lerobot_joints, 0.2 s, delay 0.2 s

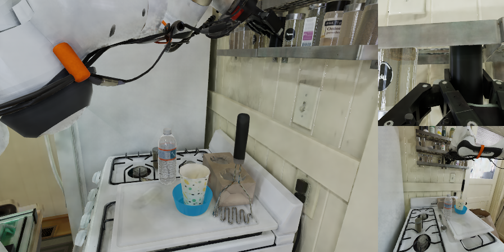R joints 119 -62 -72 -88 -109 110 55, 797 -55 560, 82 -27 -51, 31 95 0, 38. Camera 266 -540 513, 44 84 -32, 89 -45 3
{"j1.pos": 118.6, "j2.pos": -62.0, "j3.pos": -72.3, "j4.pos": -88.3, "j5.pos": -108.9, "j6.pos": 110.3, "j7.pos": 55.0, "grip.pos": 44}

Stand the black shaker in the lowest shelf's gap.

{"j1.pos": 119.1, "j2.pos": -61.6, "j3.pos": -72.4, "j4.pos": -87.8, "j5.pos": -108.2, "j6.pos": 109.4, "j7.pos": 54.9, "grip.pos": 0}
